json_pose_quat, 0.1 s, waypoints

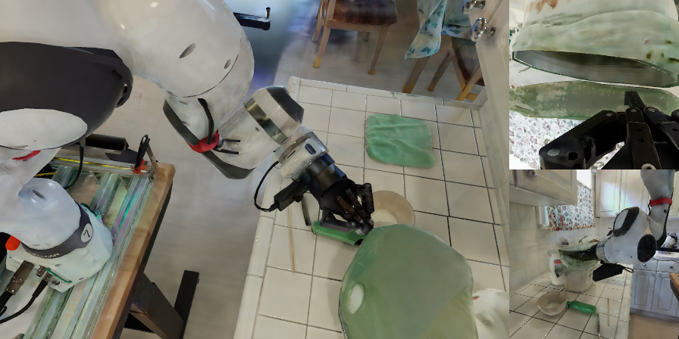R 601 57 236, 73 -65 -23, 66 75 -2, 0. Camera 427 -226 831, -9 55 -83, 99 16 0
{"arm": {"position": [0.601, 0.057, 0.236], "rotation": [0.578, 0.271, 0.735, -0.226], "gripper": 0.000}}

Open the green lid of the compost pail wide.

{"arm": {"position": [0.601, 0.058, 0.236], "rotation": [0.577, 0.271, 0.738, -0.223]}}
